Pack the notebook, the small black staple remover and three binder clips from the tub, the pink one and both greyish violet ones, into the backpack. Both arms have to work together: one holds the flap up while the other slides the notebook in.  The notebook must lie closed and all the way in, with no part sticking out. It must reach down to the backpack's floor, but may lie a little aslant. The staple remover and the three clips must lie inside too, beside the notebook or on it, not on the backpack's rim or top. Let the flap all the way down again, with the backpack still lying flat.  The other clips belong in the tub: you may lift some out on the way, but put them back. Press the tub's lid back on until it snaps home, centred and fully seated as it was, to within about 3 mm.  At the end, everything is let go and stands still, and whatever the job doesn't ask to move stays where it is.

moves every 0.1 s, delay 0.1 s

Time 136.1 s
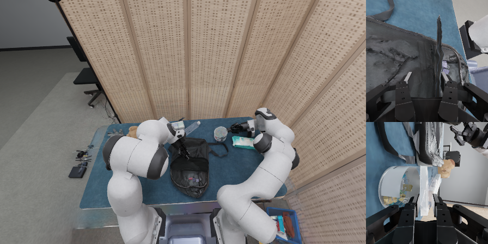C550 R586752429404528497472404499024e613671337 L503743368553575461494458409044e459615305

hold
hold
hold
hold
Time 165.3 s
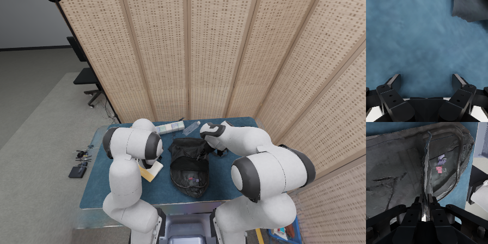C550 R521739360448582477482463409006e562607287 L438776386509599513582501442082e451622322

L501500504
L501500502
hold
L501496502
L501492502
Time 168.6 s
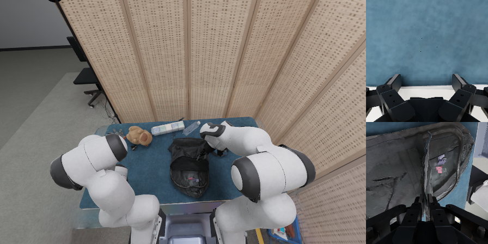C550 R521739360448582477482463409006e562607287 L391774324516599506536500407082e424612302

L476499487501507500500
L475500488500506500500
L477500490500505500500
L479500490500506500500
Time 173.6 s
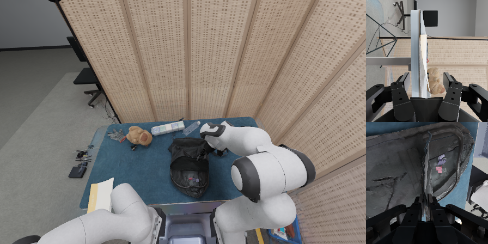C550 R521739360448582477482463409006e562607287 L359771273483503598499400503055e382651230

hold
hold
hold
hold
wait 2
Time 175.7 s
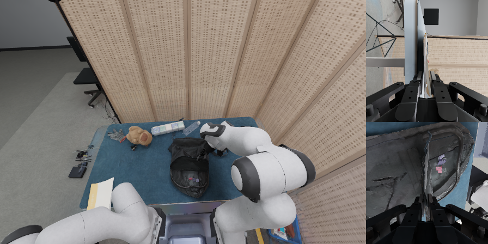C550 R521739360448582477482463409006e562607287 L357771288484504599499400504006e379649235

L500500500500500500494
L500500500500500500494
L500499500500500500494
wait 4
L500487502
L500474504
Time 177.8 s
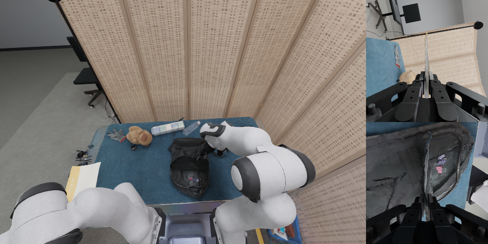C550 R521739360448582477482463409006e562607287 L352711294490497599522402500006e411613259

L497470504502501504494
L498492501
L499504500
hold
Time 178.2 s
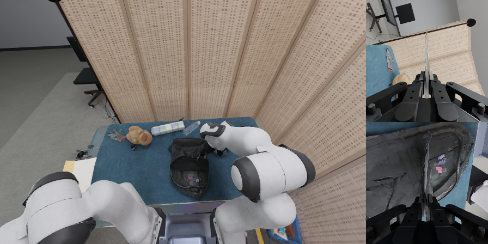C550 R521739360448582477482463409006e562607287 L352704296491495599525403498006e418610264

L498498499
hold
hold
hold
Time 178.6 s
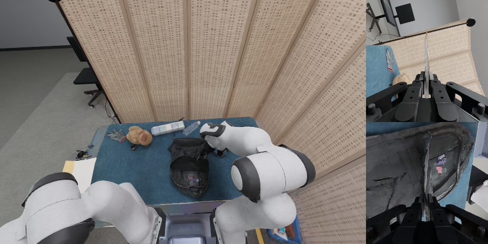C550 R521739360448582477482463409006e562607287 L352704295491495599526403498006e417610264

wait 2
L501500501e500500500
L502500504499502501494e500500502
L505500509499504502494e501499504
L507500514498507503494e501499506
L510501517497509504494e502498507
L513500520496510505494e504498509
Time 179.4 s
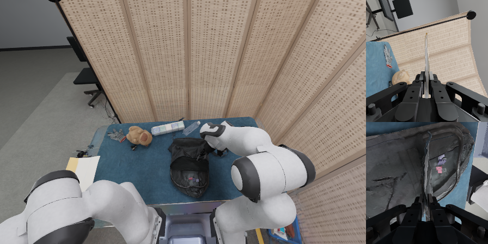C550 R521739360448582477482463409006e562607287 L354704301500497600529404497006e418610266

L515500523496512506494e506497510
L519501526496514507494e506497511
L521502528496516508494e506498511
L524501529496517509494e509497512
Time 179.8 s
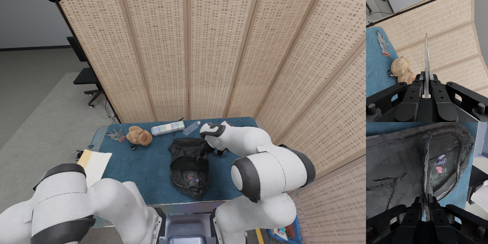C550 R521739360448582477482463409006e562607287 L362703312521504598538408496006e420609270

L528501529496519510494e511497512
L531501529496520511494e513497510
L534501527496522511494e514497508
L536501526497523512494e515498507
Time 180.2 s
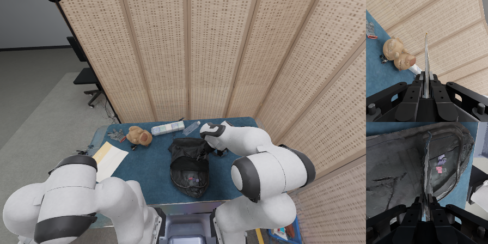C550 R521739360448582477482463409006e562607287 L375703325548515587549414487006e424608275

L538501523499525513494e515498505
L540501521500526513494e515498503
L541501518500527514494e517498501
L542501515502527515494e519499498
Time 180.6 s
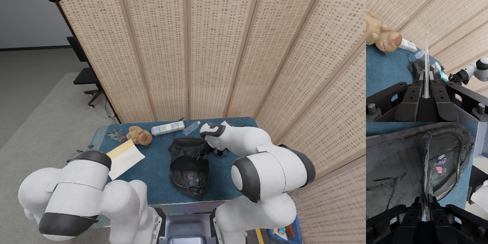C550 R521739360448582477482463409006e562607287 L394703337576530558557426463006e432607277

L543500511503528514494e518499495
L544501509504530514494e516500492
L542501506505531514494e514500489
L541500503506532514494e513501486
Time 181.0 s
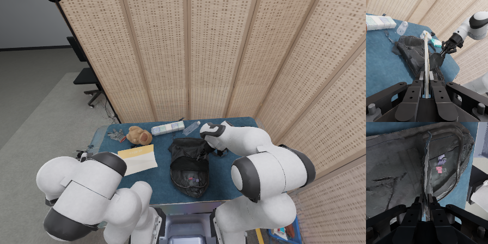C550 R521739360448582477482463409006e562607287 L411703341586543526549439438006e438607274

L539499500508532513494e511501483
L538499498509533513494e508502480
L536498496509533512494e504502478
L534497495510534511494e500503477
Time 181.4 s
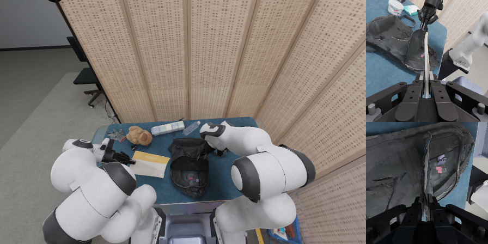C550 R521739360448582477482463409006e562607287 L430702340578560485516458411006e442607266

L532496494511534509494e496503477
L531496494512534509494e492504476
L529496493513534508494e488505476
L528495493513535507494e483506477
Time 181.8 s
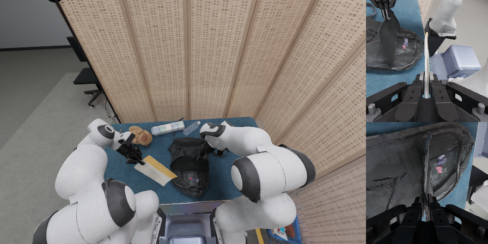C550 R521739360448582477482463409006e562607287 L443700338558573463477472407006e439609258

L526494492513535505494e478506480
L526493493513534504494e475506483
L524492493513534504494e472507485
L524492493513534503494e469508488
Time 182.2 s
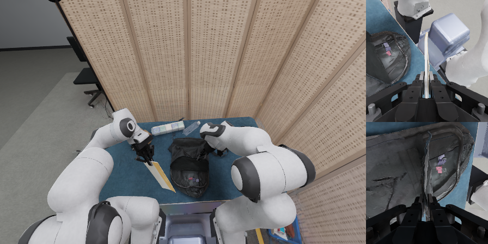C550 R521739360448582477482463409006e562607287 L456697334526585455428486432006e429612249

L525491494513533502494e467508493
L524490493512532500494e466508496
L523489493512532500494e465509500
L523489493512531499494e465509505
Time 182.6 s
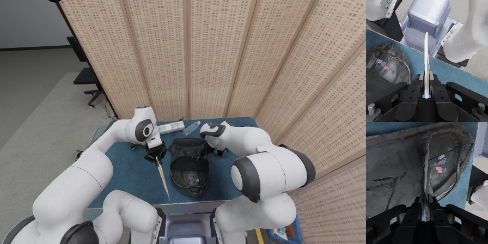C550 R521739360448582477482463409006e562607287 L465693332507592462405493468006e417615247

L524488493512530499494e465509509
L523488492511529498494e466509512
L522488491510528498494e468509516
L522489491509527498494e471508519
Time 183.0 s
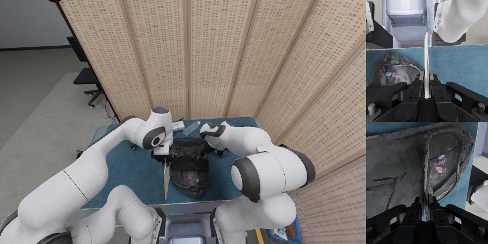C550 R521739360448582477482463409006e562607287 L476688328494597477401497512006e404619251

L521488491509526497494e473508521
L521488491508524497494e475508522
L519488490507522497494e477509522
L518489490507521497494e480508523
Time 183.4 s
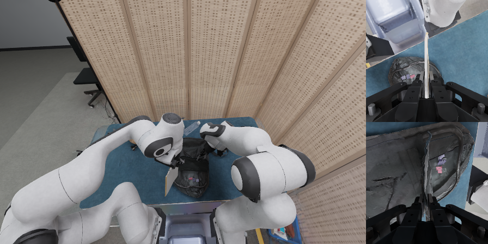C550 R521739360448582477482463409006e562607287 L485683323492599492412497547006e393622259

L517490490507520496494e482508522
L515491490506518496494e484508521
L514492491505516497494e488507521
L513493492504514497494e491505520
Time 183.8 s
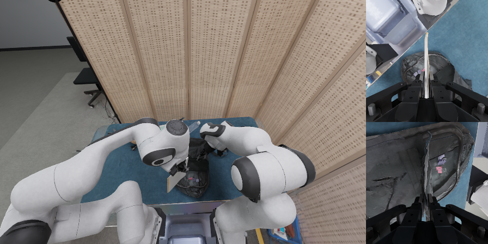C550 R521739360448582477482463409006e562607287 L491679319496600502428495569006e386625267

L511493493504512497494e493505518
L508493494503510498494e493505515
L507495496503508498494e496503512
L506497497502505499494e498502509
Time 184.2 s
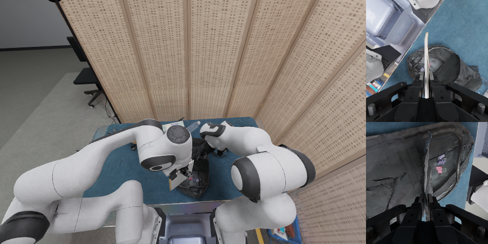C550 R521739360448582477482463409006e562607287 L496676315499600507439494579006e383627273

L503498499501503499494e498501505
Le499501502
L500499502
hold
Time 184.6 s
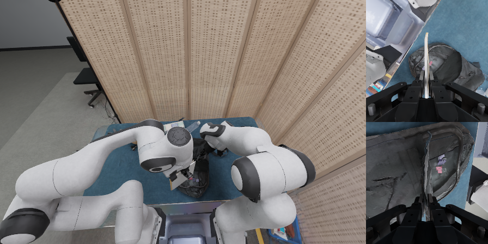C550 R521739360448582477482463409006e562607287 L496676315500600507441494580006e383627274

hold
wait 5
L502512492506503502494
L502524483513507504494
L502522484510505503494
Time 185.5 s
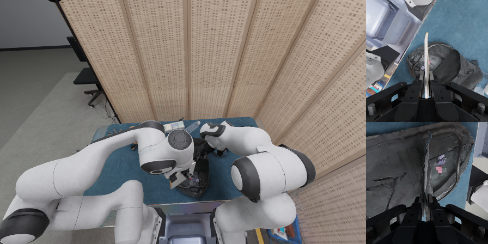C550 R521739360448582477482463409006e562607287 L497682311497598518446483583006e383628274

L501520487509504503494
L501520488511506504494
L502520485510505504494
L502521485510504503494
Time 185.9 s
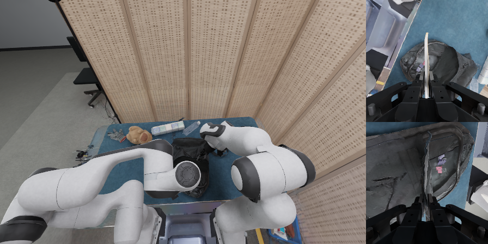C550 R521739360448582477482463409006e562607287 L497690306493595531454470583006e382628274

L502521488512506504494
L502520487510505503494
L502522486509504503494
L502520487512506504494
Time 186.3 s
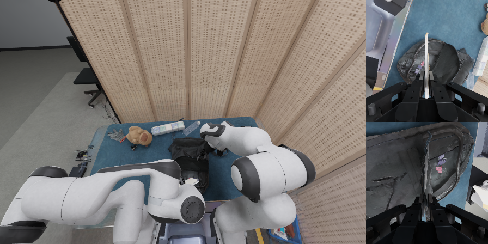C550 R521739360448582477482463409006e562607287 L498697302492590544462457582006e385626274

L502520486510505504494
R499490499503500500494 L502522485509504503494
R499480498506500499494 L502520487511506504494
R499481497505500499494 L501519487511505503494
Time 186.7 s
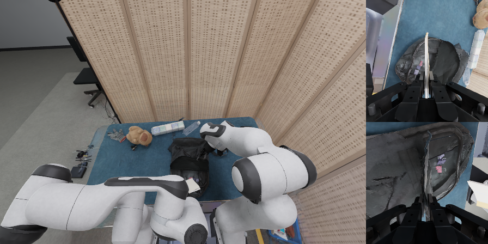C550 R521736361448583480482466408006e563607284 L499705295491580559473441576006e390622274

R500483496503500499494 L501523489510505503494e525484499
R500483498503500498494 L502523493512507504494e529483496
R500475501504500498494 L500534490515509504494
R500472503503500499494 L500536494515509503494
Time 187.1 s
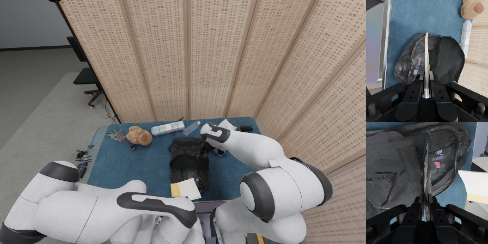C550 R521727360450585485482473406006e565607274 L499717291494568573485427567006e401615272

R501476505 L500532503514510501494
R501478507 L499533505514511501494
R501486504 L497532508512510501494
R501496500 L498527509510508500494
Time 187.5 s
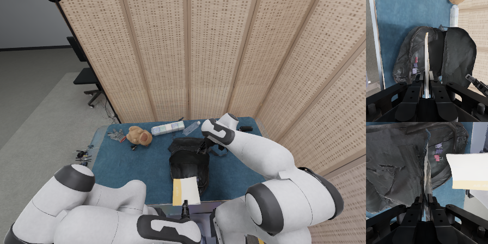C550 R521718363450585486482473405006e567607268 L498730292505552585497415552006e417610267

R501503498 L499520508508506500494
L499511504504503500494
L499509503503502500494
L500508504504504500494
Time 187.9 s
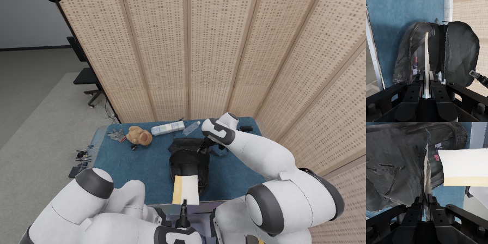C550 R521718363450585485482473406006e567607268 L498736295512545589501411545006e432608265

L497513505505504500494
L498511504503502500494e529499500
L500506503503501500494
L500505503503502500494
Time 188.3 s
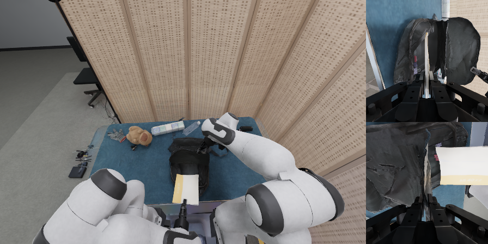C550 R521718363450585485482473406006e567607268 L498740296515541590503409541006e439608264

L498507503503502500494
L498508503503502500494
L499505502
L500502501
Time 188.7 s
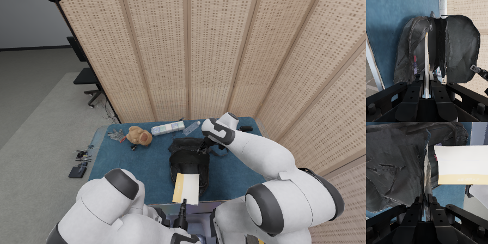C550 R521718363450585485482473406006e567607268 L497743297517538591504407538006e446608265

hold
hold
hold
hold
hold
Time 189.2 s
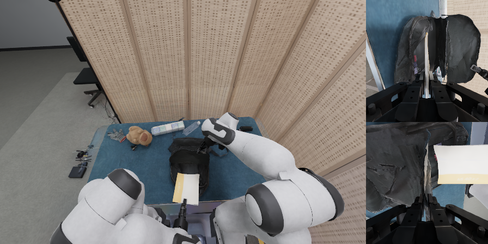C550 R521718363450585485482473406006e567607268 L497742297517538591504407537006e447608265

hold
hold
L501505513501500500494
L503511526503499500494
L505517534503498500494
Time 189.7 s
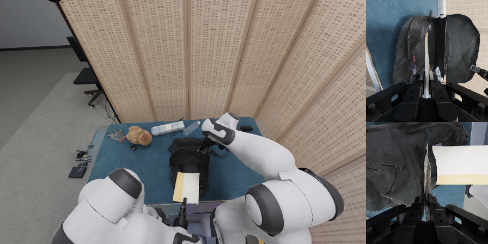C550 R521718363450585485482473406006e567607268 L497743302517535592504406535006e452609267

L507517532502499499494
L509512530502500499494
L506511531502499499494
L506513532502499499494
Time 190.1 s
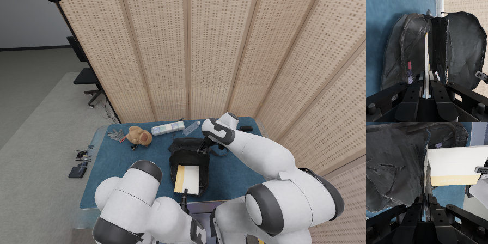C550 R521718363450585485482473406006e567607268 L499749316515532594503405532006e467612273

L507513533502499500494
L506511532502499500494
L506509530
L505508528501500499494
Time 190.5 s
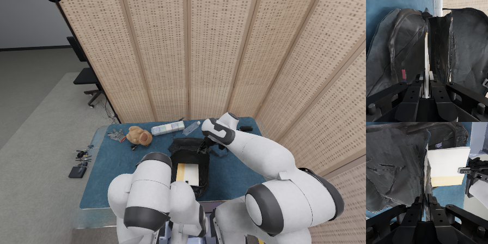C550 R521718363450585485482473406006e567607268 L501753329514529595503404529006e476616281

L503507528
L503507526501500500494
L503507525501501500494
L503506523
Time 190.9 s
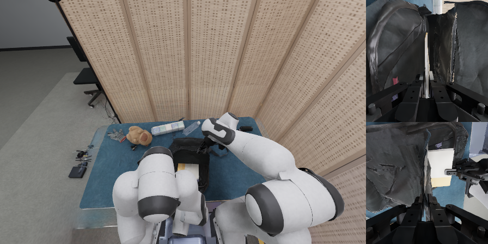C550 R521718363450585485482473406006e567607268 L502755340514528595503404528006e479619288

L502506522501500499494
L502504513501500499518
L501503503500500500518
L500501498500500500517
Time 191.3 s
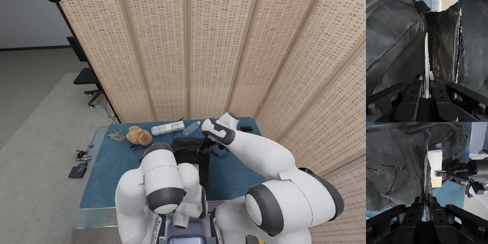C550 R521718363450585485482473406006e567607268 L502757345514527595502404527016e481621291

L499500499500500500508
hold
hold
hold
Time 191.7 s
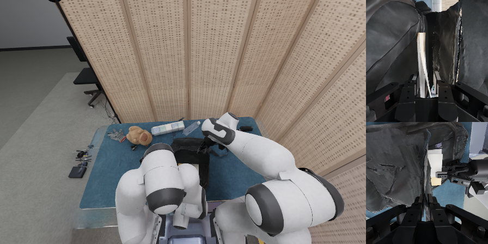C550 R521718363450585485482473406006e567607268 L502757345514527595502404527024e480620291

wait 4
L501504503492499502500
L501507505484498504500
L502504510481498504504
L501503510482498504500
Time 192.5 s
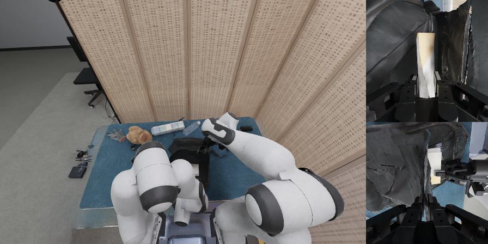C550 R521718363450585485482473406006e567607268 L503759347511544589504410544025e473616292

L501510506482499504508
L504511507482500503500
L503511508482501503506
L502512507481501503500
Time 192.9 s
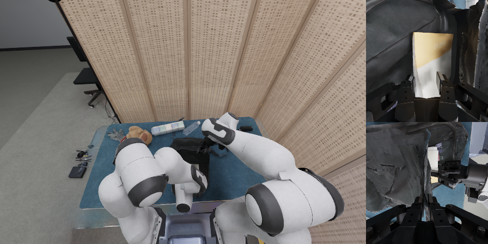C550 R521718363450585485482473406006e567607268 L503764350508569572507428569035e463613294

L502506497487500502500
L501500490492500501500
L499498482495500501500
L499496484495500501500
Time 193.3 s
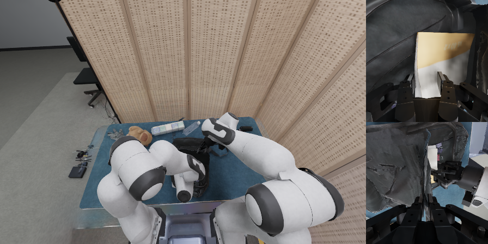C550 R521718363450585485482473406006e567607268 L503765346507577563508436577035e460612295

L498496488495500501500
L498497489495500501500
L498498492496500501500
L500498496
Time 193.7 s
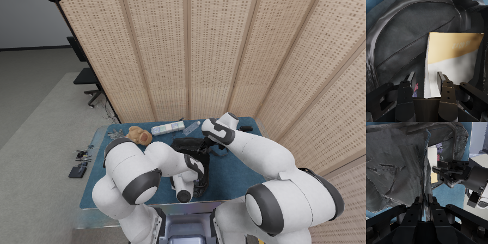C550 R521718363450585485482473406006e567607268 L502764342506581558509441581035e458611293

L500499495496500500484
L500500493494500501484
L499499493493500501487
L500499494494500501500
